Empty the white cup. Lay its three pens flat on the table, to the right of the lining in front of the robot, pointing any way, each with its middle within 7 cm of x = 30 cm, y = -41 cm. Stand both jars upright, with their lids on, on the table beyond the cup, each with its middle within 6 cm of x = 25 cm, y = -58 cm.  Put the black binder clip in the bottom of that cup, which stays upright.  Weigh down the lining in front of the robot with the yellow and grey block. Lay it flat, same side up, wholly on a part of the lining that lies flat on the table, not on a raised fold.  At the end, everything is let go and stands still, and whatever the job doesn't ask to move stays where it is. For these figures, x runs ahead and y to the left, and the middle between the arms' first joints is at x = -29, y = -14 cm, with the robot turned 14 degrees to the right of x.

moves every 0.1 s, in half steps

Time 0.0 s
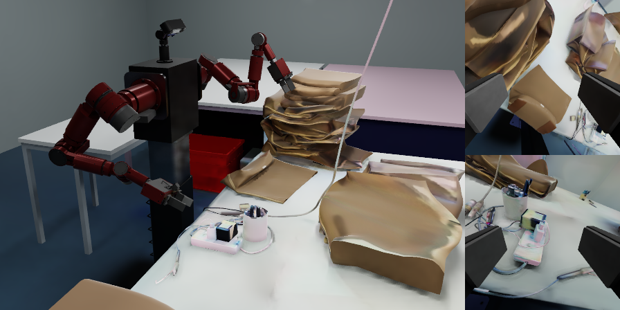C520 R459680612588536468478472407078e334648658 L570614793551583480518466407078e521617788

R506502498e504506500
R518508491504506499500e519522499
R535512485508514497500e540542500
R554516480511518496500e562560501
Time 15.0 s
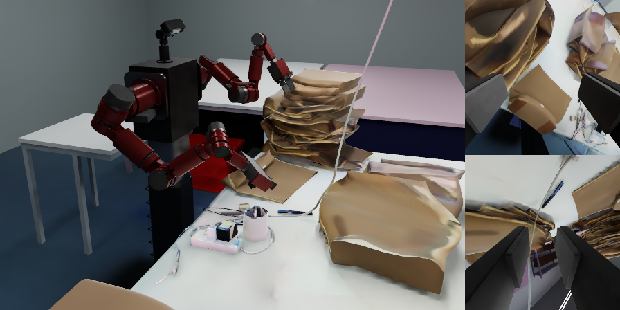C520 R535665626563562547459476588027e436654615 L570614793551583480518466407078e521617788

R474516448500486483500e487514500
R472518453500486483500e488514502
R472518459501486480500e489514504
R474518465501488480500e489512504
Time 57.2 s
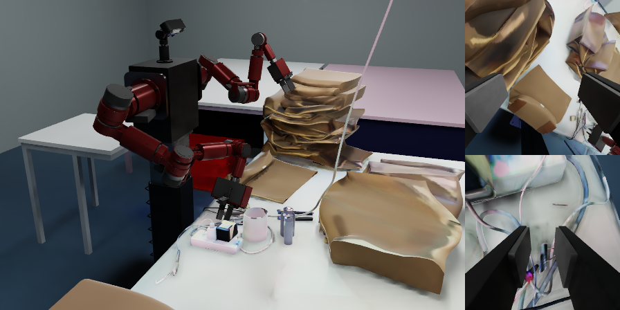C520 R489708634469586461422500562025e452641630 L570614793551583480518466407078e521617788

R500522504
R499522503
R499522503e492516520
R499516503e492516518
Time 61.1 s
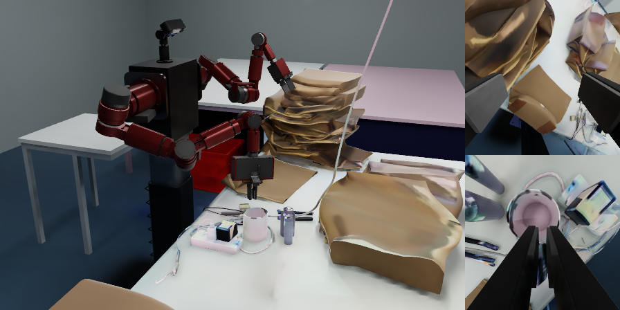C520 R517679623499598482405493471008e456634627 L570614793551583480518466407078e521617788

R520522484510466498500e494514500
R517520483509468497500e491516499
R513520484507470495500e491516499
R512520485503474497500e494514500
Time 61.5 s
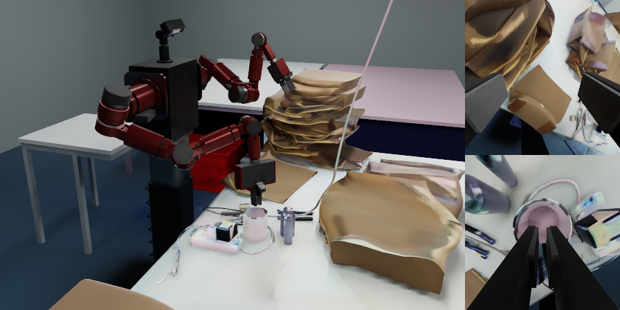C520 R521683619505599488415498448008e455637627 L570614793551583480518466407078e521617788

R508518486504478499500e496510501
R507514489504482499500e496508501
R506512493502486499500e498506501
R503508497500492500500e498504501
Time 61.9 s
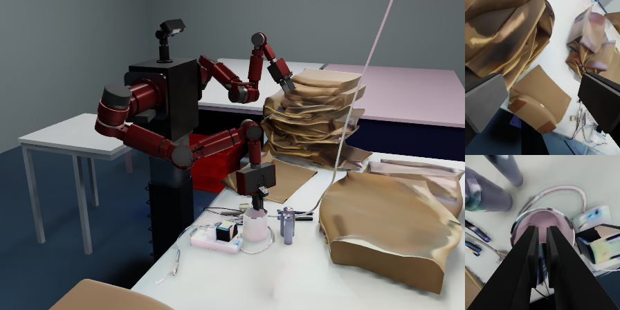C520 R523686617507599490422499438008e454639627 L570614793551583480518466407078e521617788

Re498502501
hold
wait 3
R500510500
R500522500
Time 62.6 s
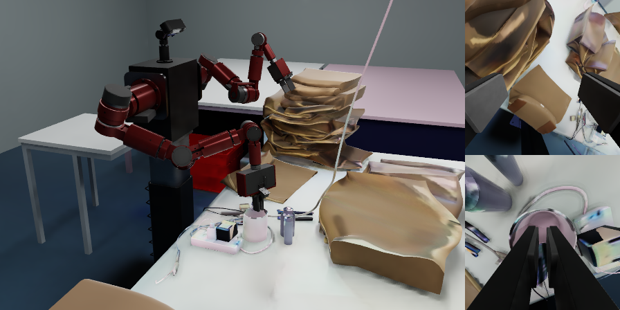C520 R523687617508599490422500437008e454639627 L570614793551583480518466407078e521617788

R498526501
R498526501
R498526501
R498526501
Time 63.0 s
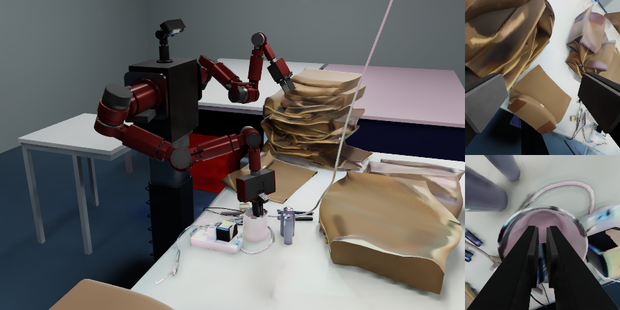C520 R523693617508599490422500437008e452641628 L570614793551583480518466407078e521617788

R500526500
R499526498
R497526499
R498526501
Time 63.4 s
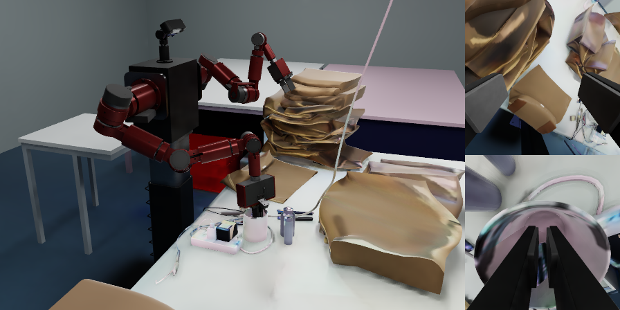C520 R523699617508599490422500437008e451643628 L570614793551583480518466407078e521617788

R498526501
R498526501
R500520500
R500514500
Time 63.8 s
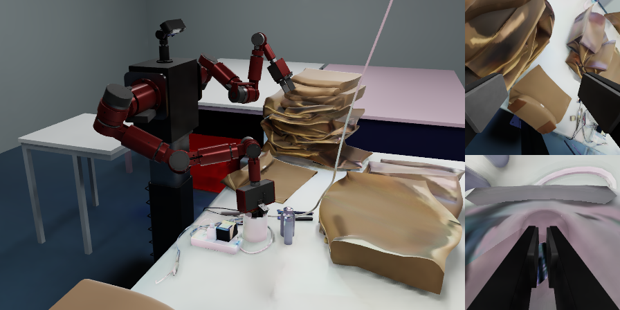C520 R523703617507599490422500437008e451644629 L570614793551583480518466407078e521617788

R500506500500500500509
R498502501502500499509
hold
hold
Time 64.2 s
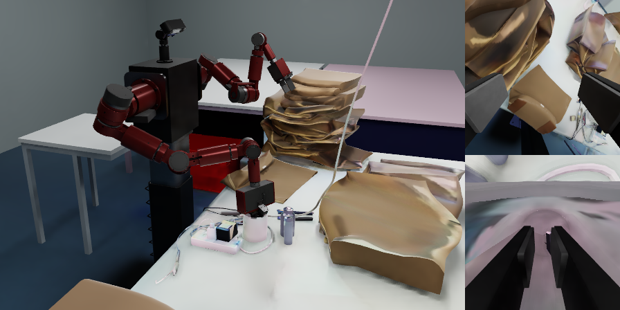C520 R523704617508599491422500437017e450644629 L570614793551583480518466407078e521617788

hold
hold
R499476498
R499454498
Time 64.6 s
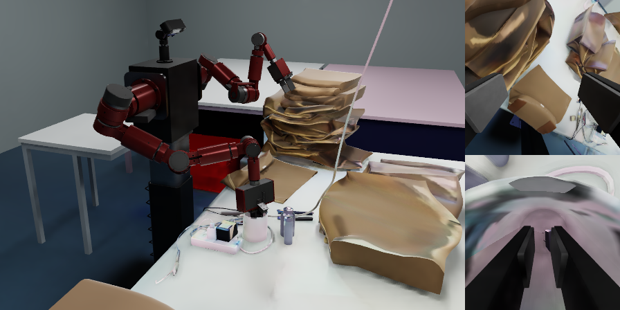C520 R522701617507599491422500437017e451644628 L570614793551583480518466407078e521617788

R504430499
R504412500
R494406502496500495540
R484408502493500494540
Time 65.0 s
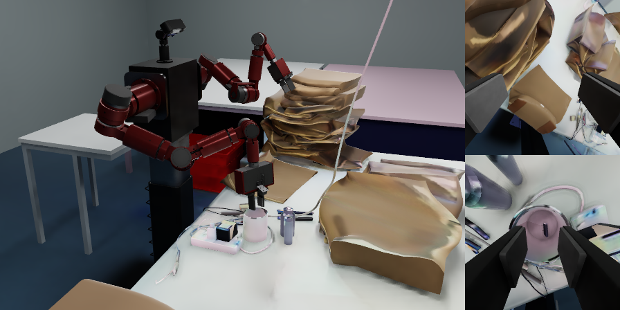C520 R520683617508599489422499437043e453640627 L570614793551583480518466407078e521617788

R466416506490500491540
R454420508487502488526
R457438510490500489510
R467448508493500492500
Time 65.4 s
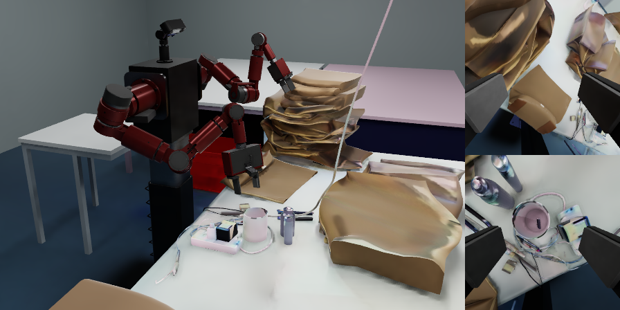C520 R512667619515597481422500437078e451643626 L570614793551583480518466407078e521617788

R482472504496500495500
R497492503
R500500500
hold
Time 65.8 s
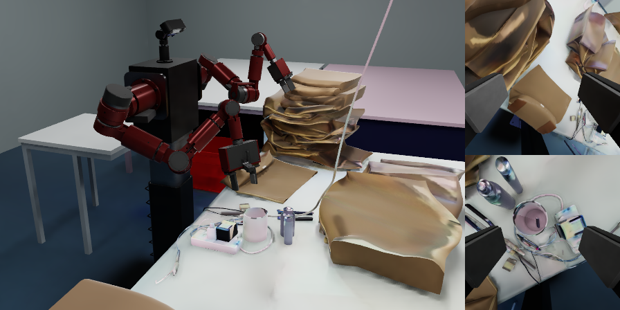C520 R510665619517597480422500437078e451643626 L570614793551583480518466407078e521618788

hold
L503500497e500502500
L512502491505504496500e498506501
L524504483510508492500e496514501
L533508469513512489500e494520502
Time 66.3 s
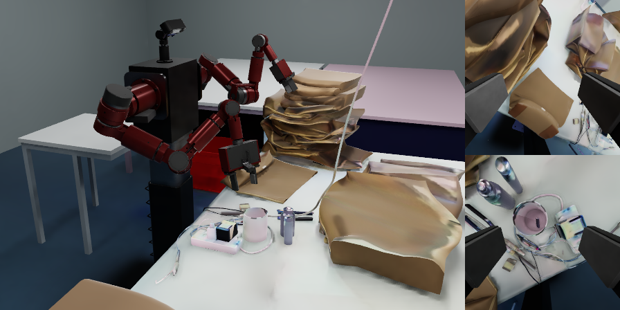C520 R510665619517597480422500437078e451643626 L574614790555582481512470405078e520620789

L541514455517518487500e492526501
L547520442520522484500e490532502
L547526425522526484500e488536502
L543536408522530484500e486540503
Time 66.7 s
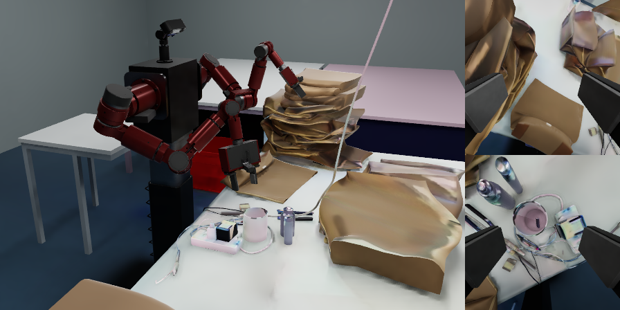C520 R510665619517597480422500437078e451643626 L585618775562577482492484402078e518626789

L537548393521536482500e482544502
L527562377521540482500e478548504
L512576364520542484500e476548505
L495590353516546486500e474548503
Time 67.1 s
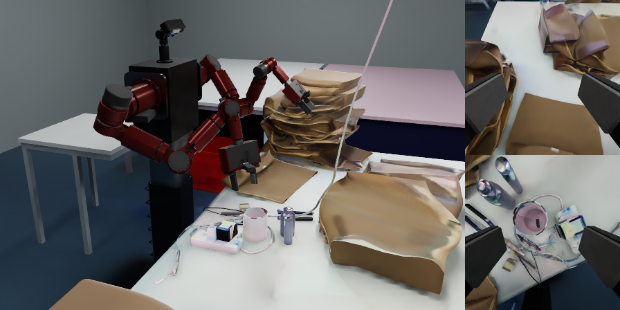C520 R510665619517597480422500437078e451643626 L590631747566570473461501408078e514636790

L473602346513550489500e470548505
L450616346512550491500e468548505
L429626347508550493500e465548504
L406632355505550496500e463546505
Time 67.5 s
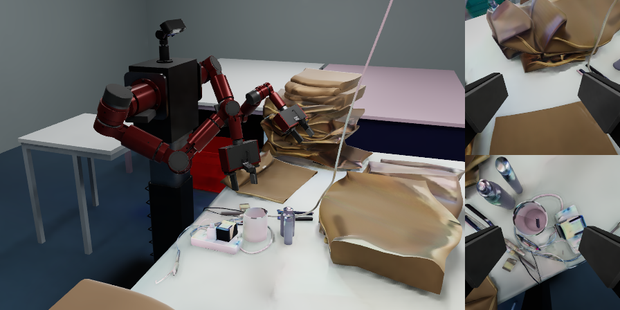C520 R510665619517597480422500437078e451643626 L578654713557568453430510429078e507646791

L387632367504548499500e462542506
L373630381501546502500e462540506
L363624395497544503500e462538506
L359614413498540505500e462534506
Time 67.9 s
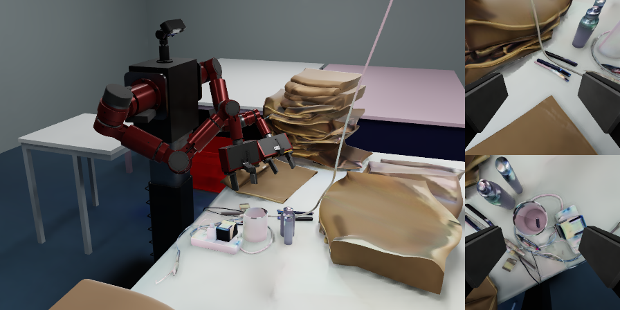C520 R510665619517597480422500437078e451643626 L551680688537567436410509457078e499654792

L357606431496536506500e463530505
L362590442494532507500e464528507
L374580459496528508500e468522505
L390562468496524506500e474518503
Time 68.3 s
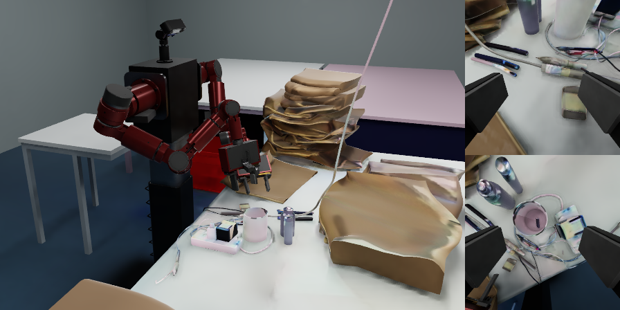C520 R510665619517597480422500437078e451643626 L524698676518565426402503478078e492659793

L411548477496518506500e478514504
L436534487498512505500e484510504
L464518494499506503500e490506502
L487508499e496504501
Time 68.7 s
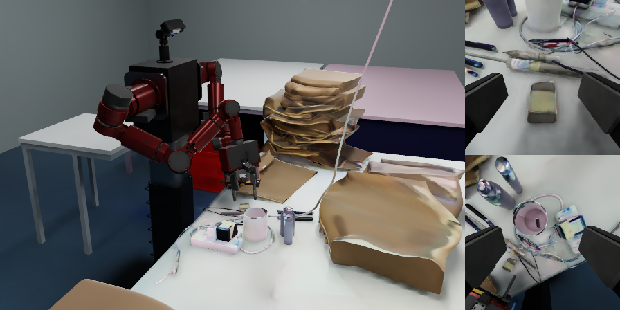C520 R510665619517597480422500437078e451643626 L512704674511564424401500486078e489661793

L496502500
hold
hold
hold
L500510500498504501484
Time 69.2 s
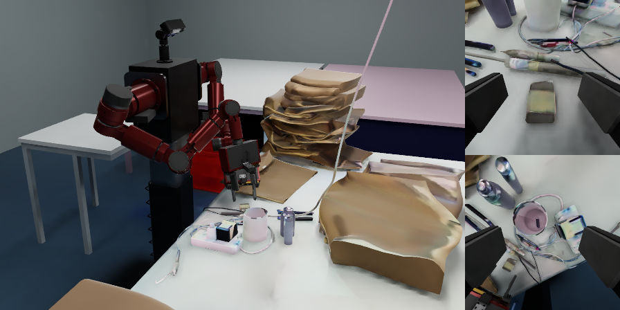C520 R510665619517597480422500437078e451643626 L512704674511564424401500486078e489661793

L503520501498506501484
L506524504502506499494
L503524503e478504493
L503522501500502500500e467508491
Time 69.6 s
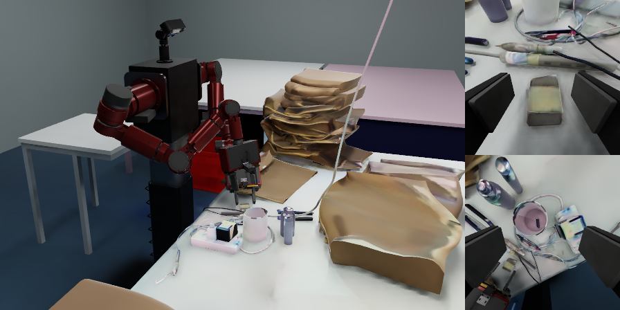C520 R510665619517597480422500437078e451643626 L513709674508564424400501490063e489661793

L496522500
L500518500
L500512500
L500506500500502500460
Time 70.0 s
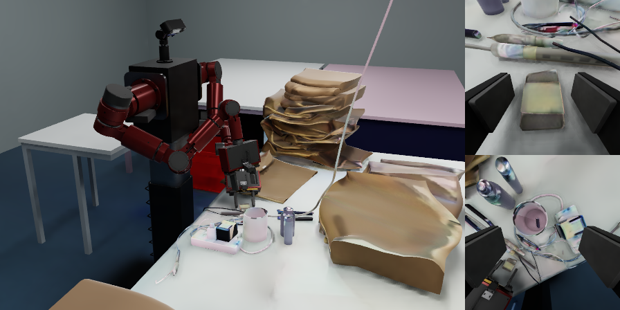C520 R510665619517597480422500437078e451643626 L512712674507564423400499491055e486661792

L500502500500502500460e490502497
L503500501500500500460e488502496
L497500499500500500461
L498500501500500500461
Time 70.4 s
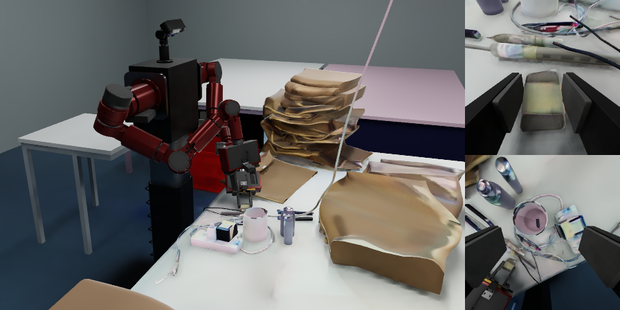C520 R510665619517597480422500437078e451643626 L513712674507564423400500491040e485661792

L500500500500500500461
L500480500
L500460500
L503450503500496500490
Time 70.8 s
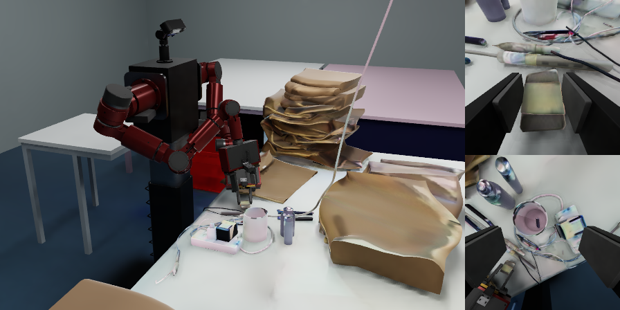C520 R510665619517597480422500437078e451643626 L513707674507564424400499490040e485662792

L507444508500494500490
L514436516498488501490
L522430524497482499490
L517440524499484498490e471508498
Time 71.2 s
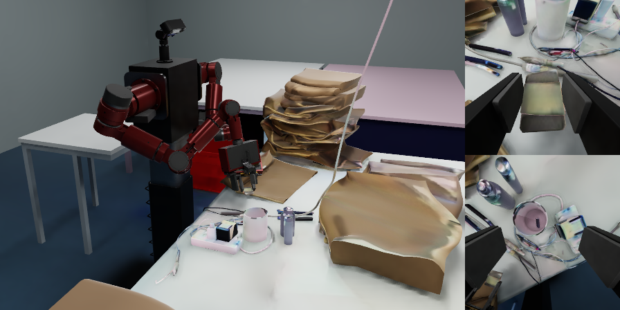C520 R510665619517597480422500437078e451643626 L516694678515564425402500481040e483663793

L513450519500486500490e474504493
L507470508499492503490
L503490501
hold
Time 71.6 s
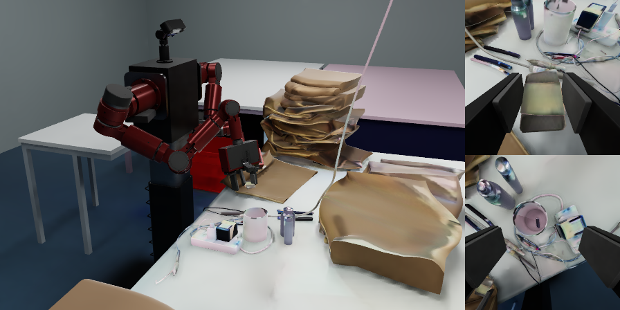C520 R510665619517597480422500437078e451643626 L518689680518564425403499476040e480665794

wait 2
L544518539499486503490e490518525
L639562645497452503490e466550576
L696594750501426502490e444566619
L614566671504454500490e463538578
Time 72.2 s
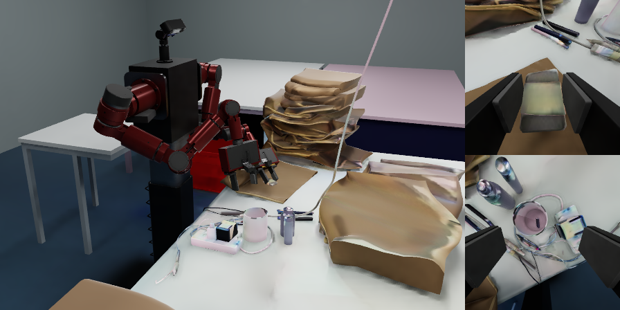C520 R510665619517597480422500437078e451643626 L545700711542563435417498445040e474672807

L559538615506474498490e475520548
L538516567501484497490e486510526
L509510524
hold
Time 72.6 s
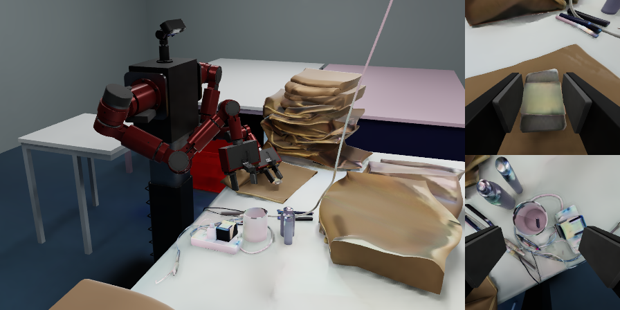C520 R510665619517597480422500437078e451643626 L550703722548564440422500438040e471674812

hold
hold
L500512500
L500522500
L501526502
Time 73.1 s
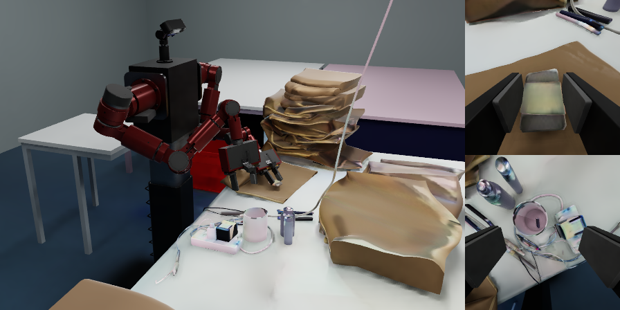C520 R510665619517597480422500437078e451643626 L551706722548563440422500438040e471674813

L501526502
L498520501
L498514501
L500508500501500502523
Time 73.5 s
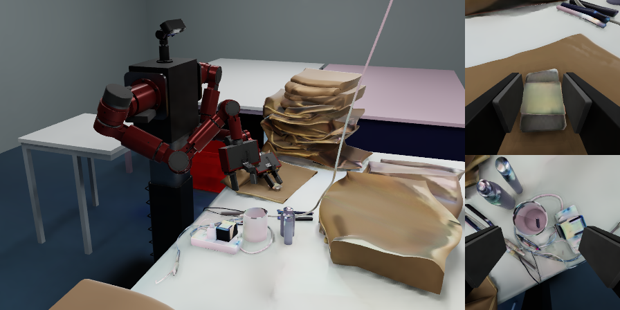C520 R510665619517597480422500437078e451643626 L550709722548564440422500438043e470674813

L500502500501500502523
L500498500500500500517
L500500500
hold
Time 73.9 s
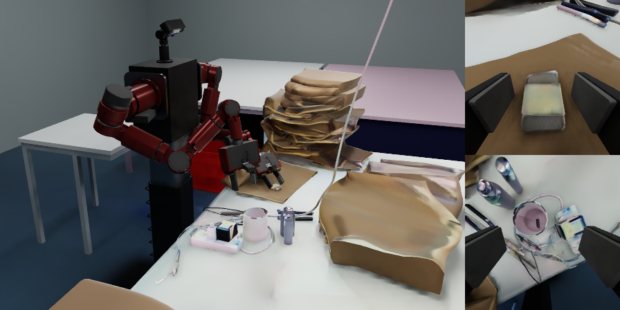C520 R510665619517597480422500437078e451643626 L550709722548564440422500438063e471674813

hold
L500478500
L500458500
L495444508500500500516
L488438519500500500516
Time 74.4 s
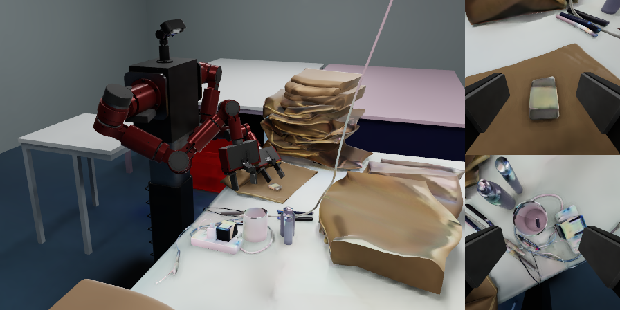C520 R510665619517597480422500437078e451643626 L549700724548565440422500437076e471674813

L479432531
L471428538
L475436535
L479448529
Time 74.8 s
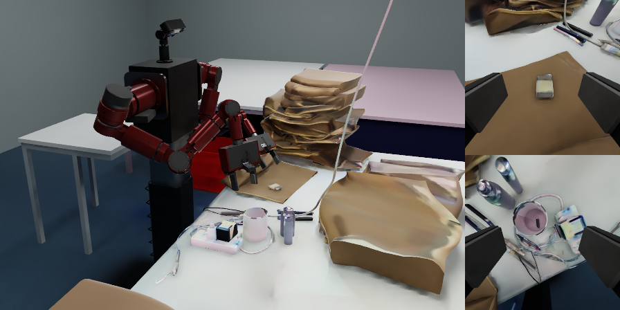C520 R510665619517597480422500437078e451643626 L544687732548565440422499437079e469675814

L488472515
L497492503
hold
hold
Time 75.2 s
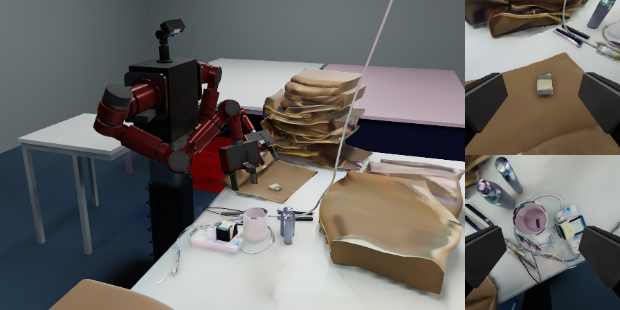C520 R510665619517597480422500437078e451643626 L543684733548564440422499437079e469675814

hold
hold
hold
hold
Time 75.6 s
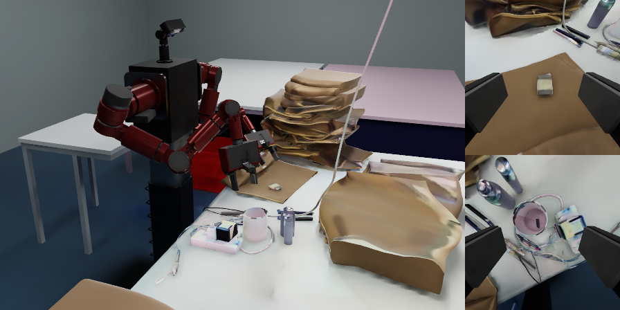C520 R510665619517597480422500437078e451643626 L543684733548564440422499437079e469675814

hold
hold
hold
hold
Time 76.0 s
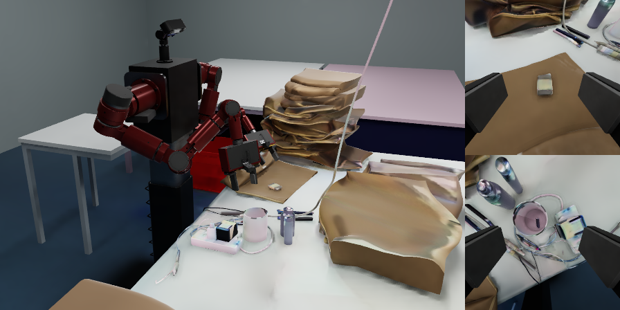C520 R510665619517597480422500437078e451643626 L543684733548564440422499437079e469675814

hold
hold
hold
hold
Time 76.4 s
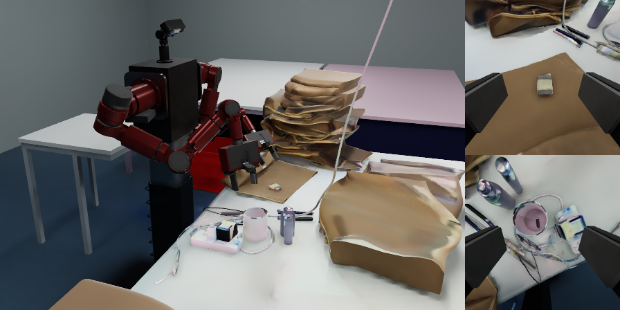C520 R510665619517597480422500437078e451643626 L543684733548564440422499437079e469675814

done
